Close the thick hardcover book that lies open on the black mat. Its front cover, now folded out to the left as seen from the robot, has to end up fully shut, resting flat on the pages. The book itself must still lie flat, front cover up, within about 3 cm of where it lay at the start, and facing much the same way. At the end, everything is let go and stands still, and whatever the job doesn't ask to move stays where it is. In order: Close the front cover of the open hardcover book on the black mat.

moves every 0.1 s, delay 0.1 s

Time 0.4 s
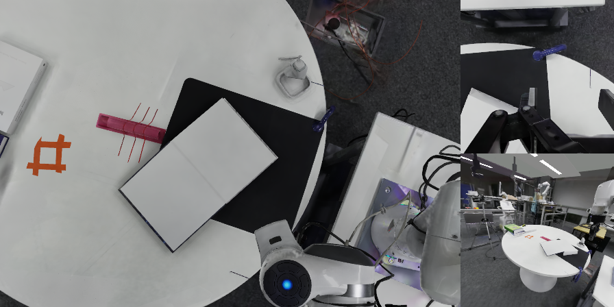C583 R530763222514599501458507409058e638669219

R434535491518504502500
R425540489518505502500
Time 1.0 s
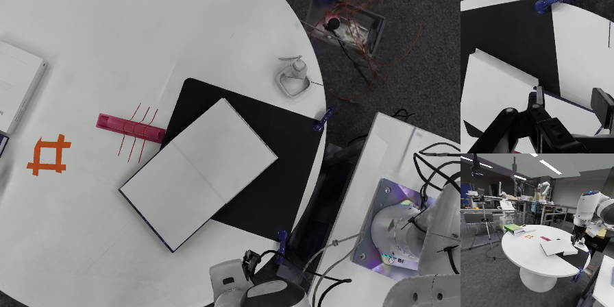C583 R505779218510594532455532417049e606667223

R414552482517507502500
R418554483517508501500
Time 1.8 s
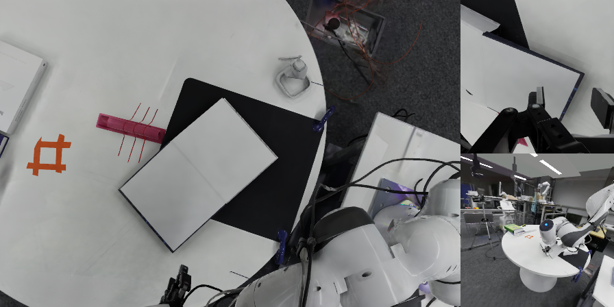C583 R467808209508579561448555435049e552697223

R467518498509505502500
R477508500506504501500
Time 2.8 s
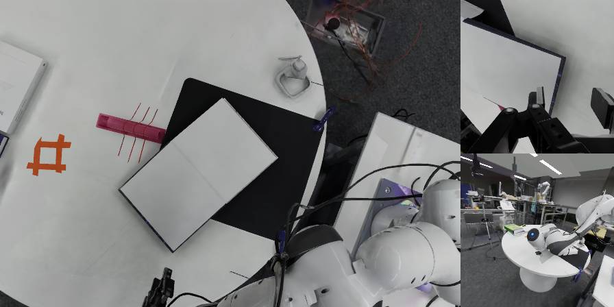C583 R457814208510573568444560443049e544712216

hold
hold
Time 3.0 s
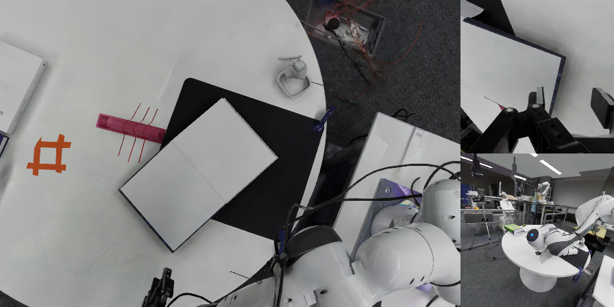C583 R457814208510573568444560443049e544712216

hold
hold
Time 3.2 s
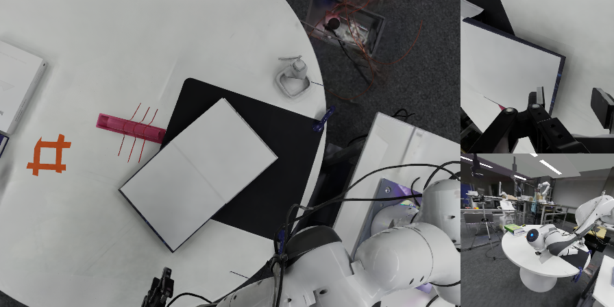C583 R457814208510573568444561444049e544713216

hold
R499509503505493495500
R497520506511487490500
R495533509515481486500
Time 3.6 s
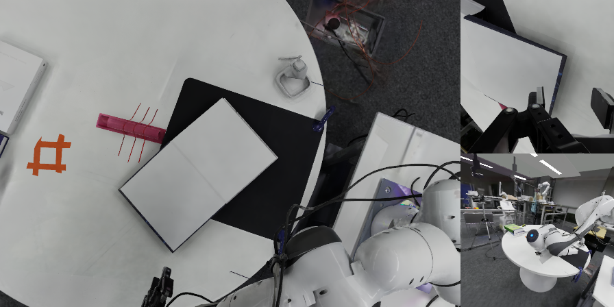C583 R456815209509571570447563443049e543713215

R493544510518478484500
R493548512517480485500
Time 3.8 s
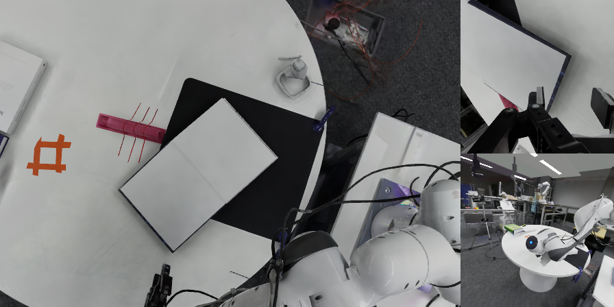C583 R456819211506564576457571444049e542717213

R493546514515482486500
R496536517510487489500
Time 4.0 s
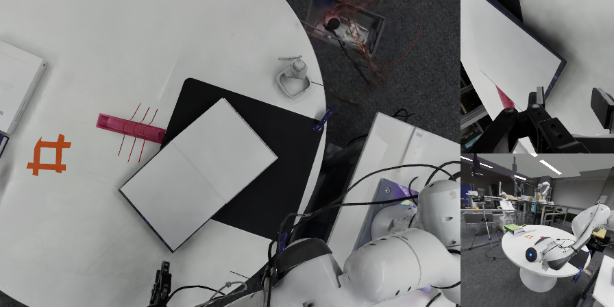C583 R456826212502556583468579447049e541724209

R498526518507491492500
R499514518503495495500
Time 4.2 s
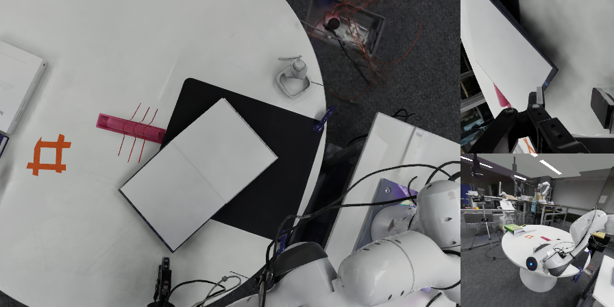C583 R456832215499550586476584451049e540728208

R501509515500497497500
R505509516498498498500
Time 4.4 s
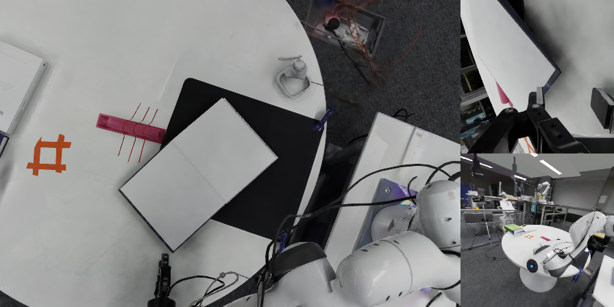C583 R455833218499548588478586453049e540730207

R507510517497498499500
R510510519497498499500
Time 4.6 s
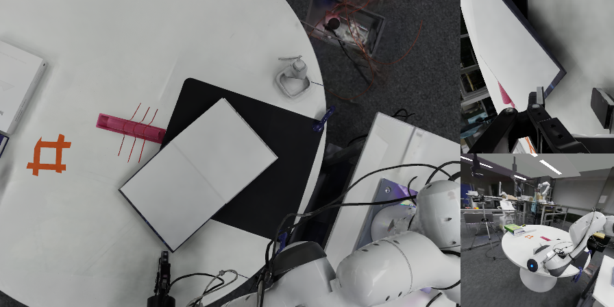C583 R455833220499547589479586454049e540730208

R512510521496498499500
R514510521496499499500
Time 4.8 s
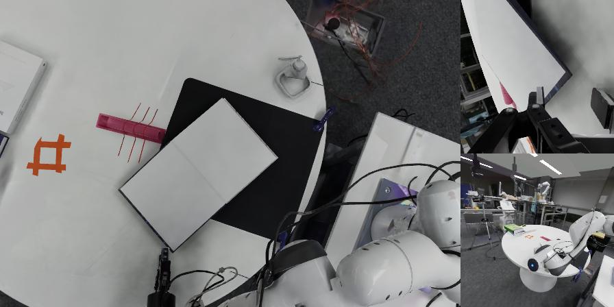C583 R455833222499546589479587455049e540729209

R514510521495499499500
R514510518495499500500
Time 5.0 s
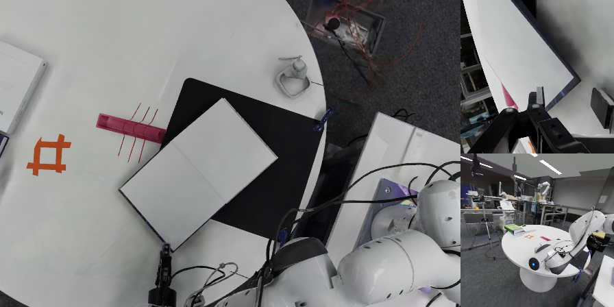C583 R456832225499546589480587455049e540728210

R514510516495498500500
R513510512495498501500
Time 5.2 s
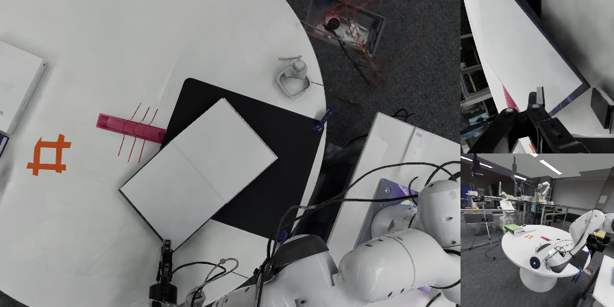C583 R457832227500546589481587455049e540726211

R512510509495499501500
R511509506495499501500
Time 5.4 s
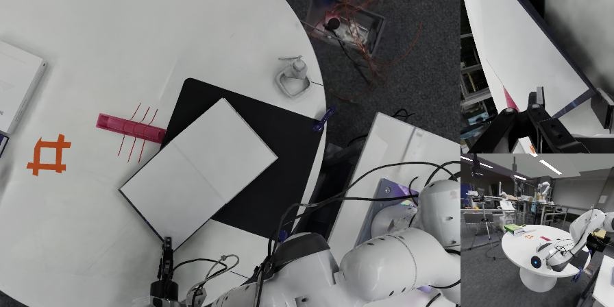C583 R458832229499546589481587455049e540725212

R509508504495499501500
R509506502495499502500
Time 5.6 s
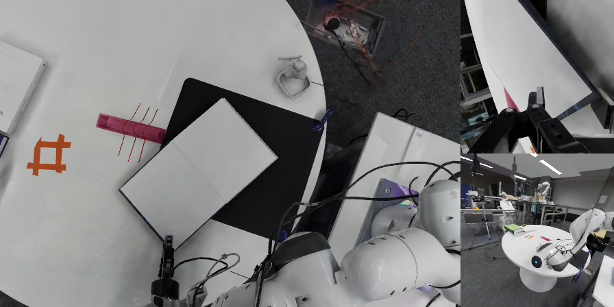C583 R458832229499546589481587455049e540725212

R508504502495499502500
R508498501495499503500
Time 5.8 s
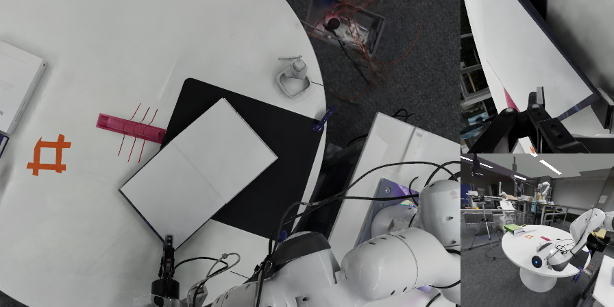C583 R458833229499546589481587455049e540724213

R507493501496499504500
R507486501496500507500
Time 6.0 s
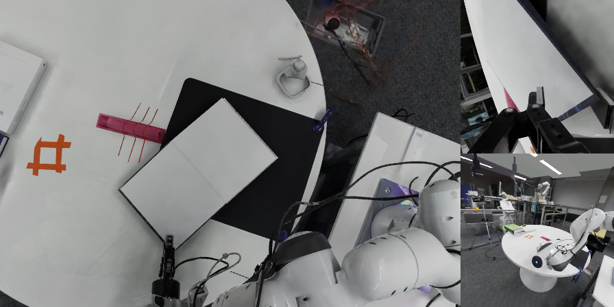C583 R458832229499546589481587455049e540724213

R508480501496501508500
R510471502494502511500
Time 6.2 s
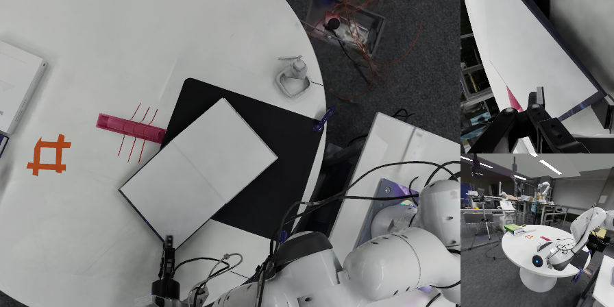C583 R458830229499546589478587455049e541722213

R512465503492504513500
R519454508486508517500
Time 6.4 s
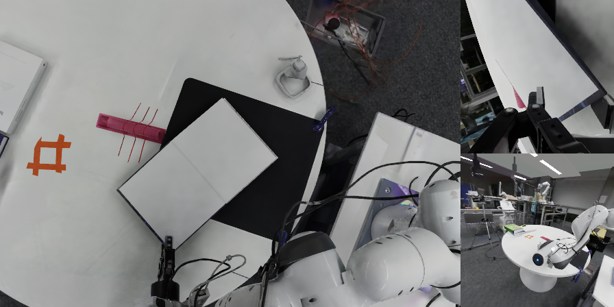C583 R458826229497546589473585455049e542719213

R526447512481512519500
R536443519474517519500
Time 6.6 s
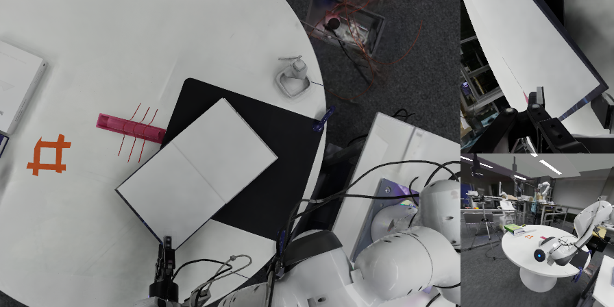C583 R457820230496549587465581453049e544712215

R543442524470519518500
R550447529467519516500
